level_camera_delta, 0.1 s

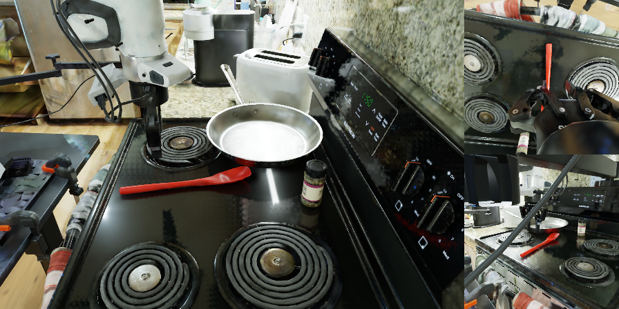R -164 410 640, -1 100 1, -18 -1 98, 50. Camera 521, 0 55 83, 100 -1 0

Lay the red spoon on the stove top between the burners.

R509508493499498499499
